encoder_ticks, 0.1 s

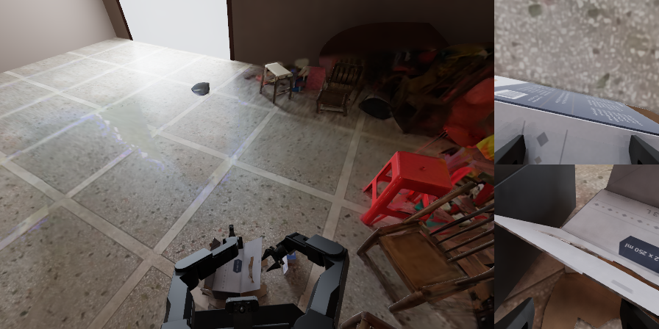R joints -65 33 105 -64 -11 56 -49, 376 -120 251, -40 80 -44, 90 44 -2, 59. L joints 53 -8 -84 60 83 55 -38, 538 56 172, 37 3 -93, 7 -100 -1, 69. Camera -48 -16 1464, 70 -3 -71, -5 -100 -1
1304,2429,3243,1321,1927,2683,1493,59,2649,1960,1091,2736,2991,2677,1618,69

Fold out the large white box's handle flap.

1294,2406,3222,1277,1871,2698,1556,59,2642,1955,1084,2738,2993,2669,1610,70
